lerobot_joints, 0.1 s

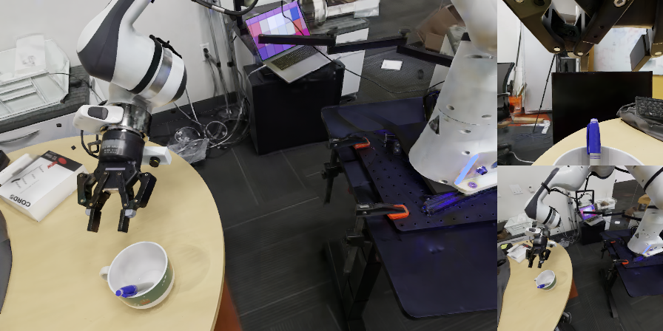R joints -42 54 42 -99 45 131 -128, 677 122 220, 16 89 -42, 99 -17 1, 51. Camera 421 454 645, 1 -71 -70, -99 9 -11
{"j1.pos": -42.0, "j2.pos": 53.7, "j3.pos": 41.9, "j4.pos": -99.4, "j5.pos": 45.0, "j6.pos": 130.6, "j7.pos": -128.0, "grip.pos": 57}

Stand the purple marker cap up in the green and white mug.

{"j1.pos": -42.8, "j2.pos": 52.9, "j3.pos": 42.2, "j4.pos": -100.9, "j5.pos": 45.4, "j6.pos": 130.2, "j7.pos": -128.1, "grip.pos": 57}
